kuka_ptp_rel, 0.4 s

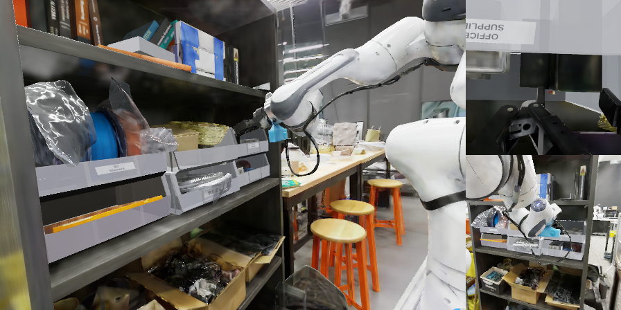R joints 77 -38 -82 -142 -7 195 -35, 649 -40 608, 87 29 -40, -32 95 0, 60. Camera -25 541 624, 76 -64 -11, -65 -76 -5

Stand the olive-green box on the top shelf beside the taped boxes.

PTP_REL {A1 3.30, A2 -1.00, A3 -3.79, A4 -0.50, A5 -0.64, A6 2.95, A7 -0.81}
GRIP(59.8)
